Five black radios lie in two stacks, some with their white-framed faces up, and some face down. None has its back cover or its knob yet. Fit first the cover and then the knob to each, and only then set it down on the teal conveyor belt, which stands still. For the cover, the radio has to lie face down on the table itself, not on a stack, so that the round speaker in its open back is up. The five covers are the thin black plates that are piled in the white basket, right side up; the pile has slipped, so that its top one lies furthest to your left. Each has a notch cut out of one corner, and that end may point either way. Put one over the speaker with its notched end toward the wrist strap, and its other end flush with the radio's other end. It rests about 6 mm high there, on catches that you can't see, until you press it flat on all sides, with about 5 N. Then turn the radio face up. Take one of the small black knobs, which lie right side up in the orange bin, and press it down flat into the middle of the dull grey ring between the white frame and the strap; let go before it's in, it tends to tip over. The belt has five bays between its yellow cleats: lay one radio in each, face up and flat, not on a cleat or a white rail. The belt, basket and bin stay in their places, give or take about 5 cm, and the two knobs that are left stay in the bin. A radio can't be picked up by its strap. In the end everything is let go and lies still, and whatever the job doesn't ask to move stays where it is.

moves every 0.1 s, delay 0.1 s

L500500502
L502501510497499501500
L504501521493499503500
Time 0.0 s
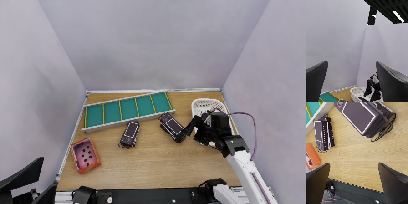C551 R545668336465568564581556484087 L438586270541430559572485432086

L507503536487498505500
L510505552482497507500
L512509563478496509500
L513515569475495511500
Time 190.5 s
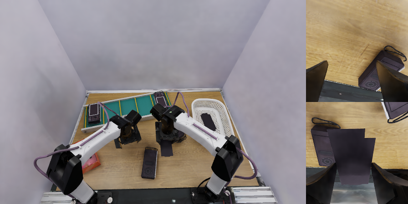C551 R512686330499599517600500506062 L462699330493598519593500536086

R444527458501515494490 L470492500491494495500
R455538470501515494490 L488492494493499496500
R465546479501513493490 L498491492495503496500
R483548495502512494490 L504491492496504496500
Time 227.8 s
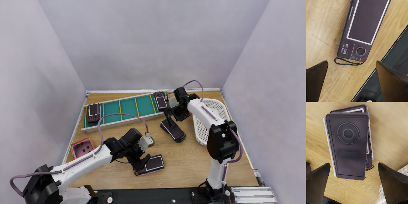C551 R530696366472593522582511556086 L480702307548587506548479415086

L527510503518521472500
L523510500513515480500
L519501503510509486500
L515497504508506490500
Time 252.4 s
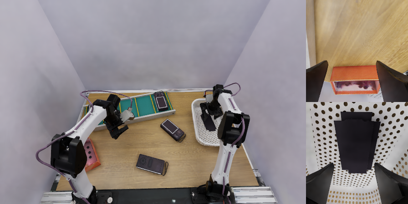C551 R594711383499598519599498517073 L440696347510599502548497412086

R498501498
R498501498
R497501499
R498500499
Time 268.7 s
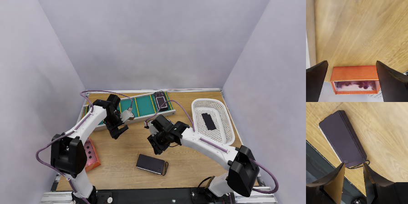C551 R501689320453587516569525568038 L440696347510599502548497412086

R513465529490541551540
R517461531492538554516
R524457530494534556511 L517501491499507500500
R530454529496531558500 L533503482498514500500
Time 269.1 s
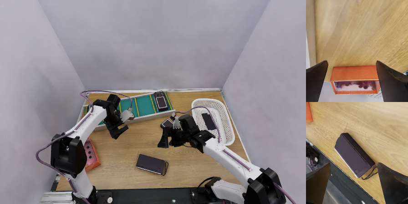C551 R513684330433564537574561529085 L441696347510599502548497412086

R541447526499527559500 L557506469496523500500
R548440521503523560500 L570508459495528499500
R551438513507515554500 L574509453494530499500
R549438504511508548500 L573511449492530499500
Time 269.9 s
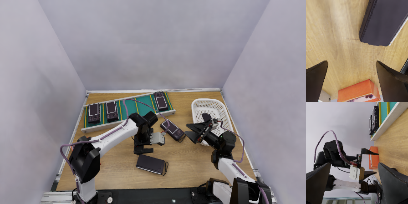C551 R547666344432500574505600504086 L482700324507599489494490401086

R497481488507495505500 L545503466494518498500
R497490491504496503500 L532502475494514499500
R498497494502498502500 L513512480495508500500
R499501496 L503520484496504500500
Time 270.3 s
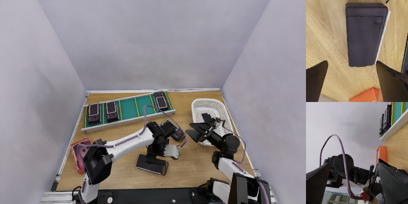C551 R548659342430491571499599512086 L498702314506599485474487404086

R500503497 L497524485496502500500
R500502499 L498525485497501500500
L503513490498501497500
L506505495499500496500
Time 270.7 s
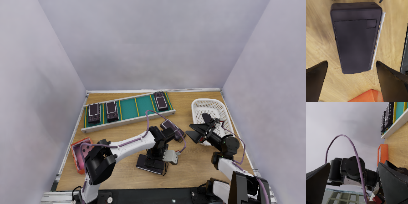C551 R547660340429490570498599512086 L495709310501598482473483405086

L506500497499500496500
R501501501 L504498497499500497500
L503498496499500497500
L502498496498500498500
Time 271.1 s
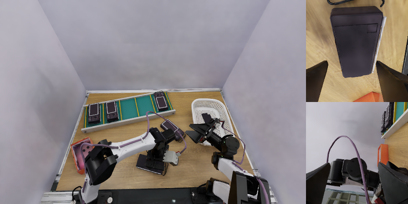C551 R548660340429490570498599512086 L496710310503598483472484405086

L502498496
L502497497
L501497498
L501497499
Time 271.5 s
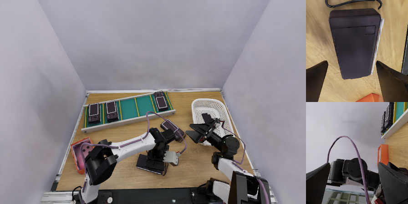C551 R548660340429490570498599512086 L497710309504598481472483406086

L500498500
L500498500
hold
hold
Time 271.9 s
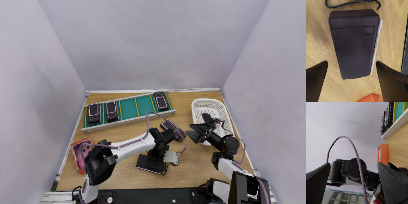C551 R548660340429491570498599511086 L497710309505598481472483406086

hold
hold
L498507497500499500500
L496513494
L495518492501498500500
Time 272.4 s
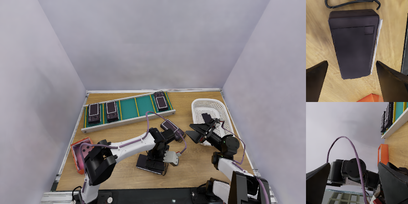C551 R548660341429491570498599511086 L496710309504598481472483406086

L497520492
L502517497502498498500
L504514501502498498500
L503511503506498497500
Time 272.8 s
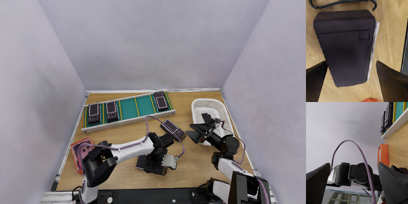C551 R548660341429491570498599511086 L495715306504598481472483405086

L503511503511499497500
L502509504513499496500
L503507505513499497500
L502505506510498498500
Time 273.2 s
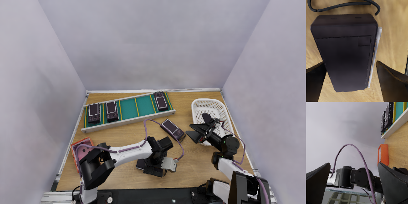C551 R548660341429491570498599511086 L495718305507599488472490405086

L502504508507498499500
L502503508505498500500
L501503508504498500500
L500503507504498500475
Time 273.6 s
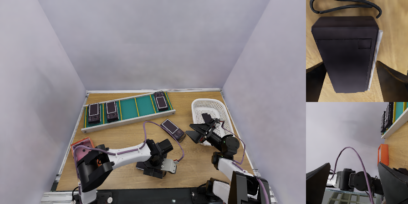C551 R548660341429491570498599511086 L495718305509599492472495404086

L500503506503499500475
L499502504502499501482
L499502502501500501486
L499502502501500500486
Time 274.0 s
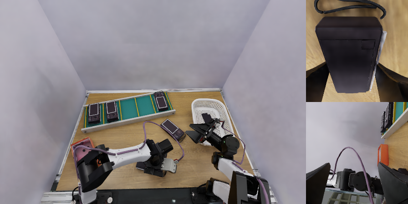C551 R548660341429491570498599511086 L496718306510599494473496404076

L500502502501500500486
L500502502
L500502502
L500483502
L500465502
L501442506498488493490
L503421510496476485490
L505421513493462475490
L505429515490454469490
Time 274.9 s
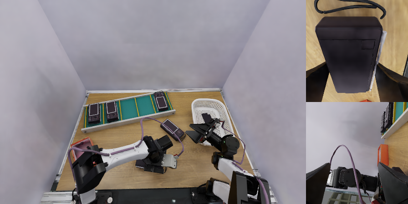C551 R548660341429491570498599511086 L495708309515599497484499401076

L506446512486451465490
L510460509483451463490
L514464509480453460490
L520458514480455455490
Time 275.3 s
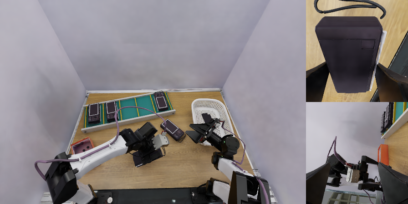C551 R548660341429491570498599511086 L492696313540591506534491406076

L523450519481457450490
L524443522482459446490
R485500500500501501500 L523437523481464442490
R471499499501503503500 L522433523482468440490
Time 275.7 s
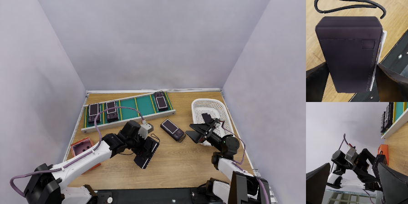C551 R548660341430491570498599511086 L491692317564575519566459437076

R449499497501505504500 L518427523482473436490
R435501496499508504500 L515421522483477434490
R434502499497513501500 L512418519486484435490
R439504503495519498500 L509415516490488438490
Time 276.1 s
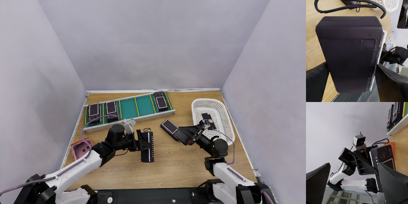C551 R529658335427486567494599515086 L492686323582546536555420477076

R453507508495521496500 L508418511497494448490
R462506511496521495500 L507424507501498457490
R475500514498518496500 L507437503505502470490
R481497512500514498500 L506451500507503479490
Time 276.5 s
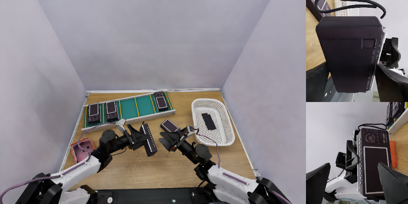C551 R511660331433491573499599511086 L493673327587515546520402495076

R490495509501509499500 L504462498509504487490
R494493507501506500500 L504469498509505490490
R497489505502503502500 L504473498509505493490
R495488502502500502500 L504475498509505493490
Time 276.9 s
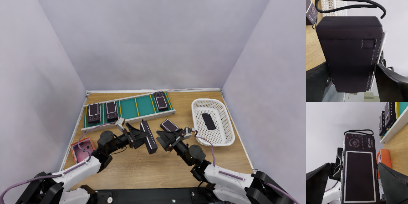C551 R509662333441495580504599509086 L494669328588507547511401495076

R493489500502499502500 L503477498508504494490
R492489499502498502500 L502479500508503495490
R493491499502498501500 L502482501507501496490
R495495499 L501486502505500498490
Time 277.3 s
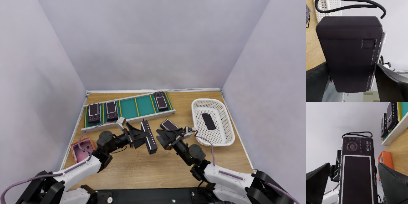C551 R508660334441493581503599511086 L494665327590502544507401491076

R498498499 L501490503503499499490
R498500499 L501494503
L501497502
hold
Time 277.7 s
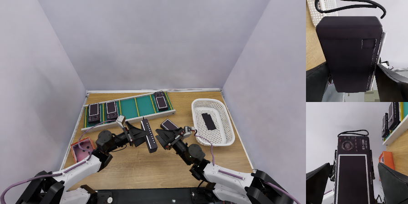C551 R508660334441493581503599511086 L495663327590499543505401488076

R500498499
R500497499
R500497499
R500498499
R500498499
R500498499
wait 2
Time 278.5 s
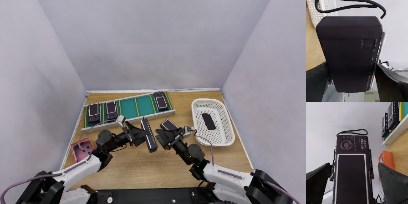C551 R508660334441493580503599511086 L495662327590499544505401488076

hold
hold
hold
hold
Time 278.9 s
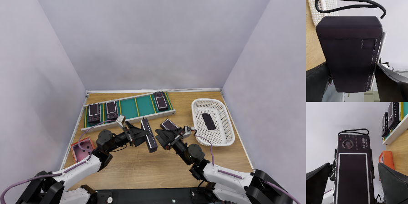C551 R507660334441493580503599511086 L495663328590500544505401489076

hold
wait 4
R494502493500497500500
R488503486500494500500
R483503479500492500500
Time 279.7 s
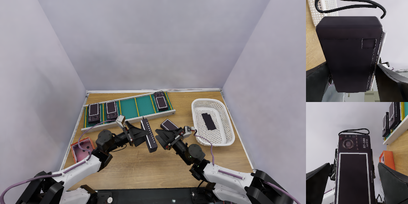C551 R507659333440492580502599512086 L495663328590500544505401488076

R481504476499491500500
R483505478499492500500
R484505478499491500500
R484505479499490500500
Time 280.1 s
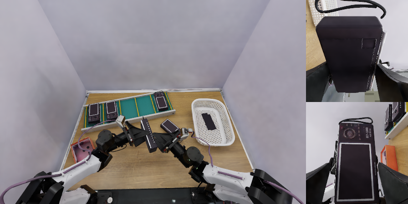C551 R503659329437491577502599513086 L494663328590500544506401488076

R485505480499489500500
R485505480498488501500
R485505480498488501500
R485505480498488501500
R486505480498488501500
R486505481498488501500
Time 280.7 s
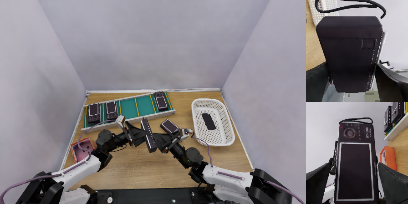C551 R503659329438491578503599513086 L494663328590500544506401488076

R486505481498488501500
R486505480498488501500
R486505480498488501500
R486505481498488501500
R486505481498488501500
R486505481498488501500
R500500500500500500500
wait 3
R501503503499497503500
R504506507498496505500
R503506506498496505500
R502506502498495504500
R503506500498497502500 L501500498
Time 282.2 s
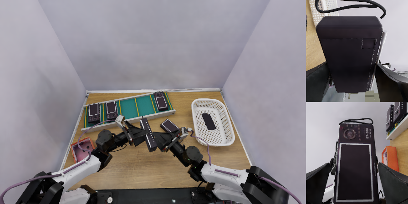C551 R503659330436489576500599514086 L494663328589500546506401488076

R506507503
R507508505497503500500 L500502499
R508509506497504500500 L500503500
R508509507497504500500 L500503500
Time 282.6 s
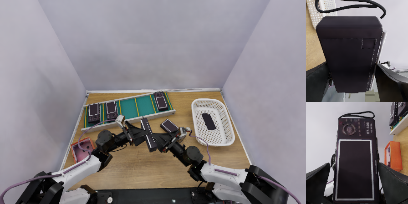C551 R502658329433488573497599513086 L494662328589498545505401487076

R507508506498504499500 L499503500
R505506505498503499500 L499503500
R502504503 L499503500
R501503502 L500502500
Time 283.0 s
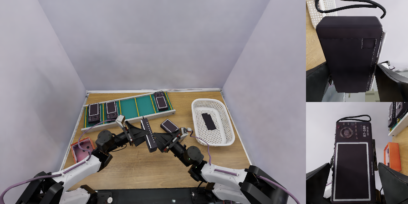C551 R503660329434489574497599512086 L495662328590498544505401487076

R501503502 L500503500
R501503502 L500503500
R500503501 L500502501
R500503501 L500502501
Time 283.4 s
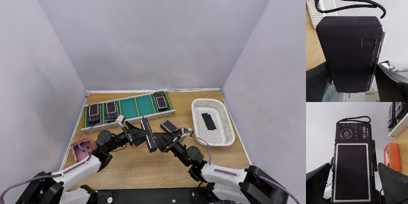C551 R504660330435489575497599512086 L495662327590498544505401487076

R500503500 L500502501
R499503500
R499502500
hold
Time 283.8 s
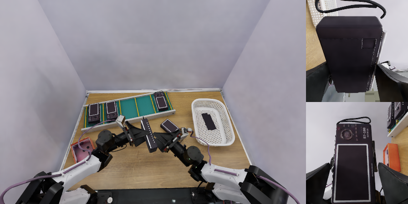C551 R504660330435490575498599511086 L495662327590499544505401488076

hold
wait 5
R494499492500497500500
R489499485500494500500
R486499481501492500500
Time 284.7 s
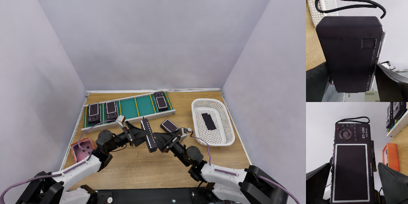C551 R503661330434491575498599511086 L495663328590499544505401488076

R484498478501492501500
R489498484501494501500
R493497489501496501500
R498496495
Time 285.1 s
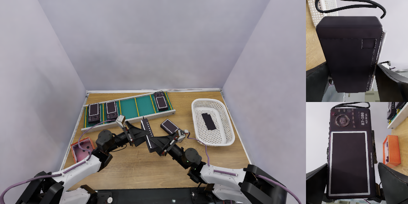C551 R499661325430492571498599510086 L495663328590499544505401488076

R499495496
R499496496
R499496496
R499496496
R499495497
R500496498
R500497499
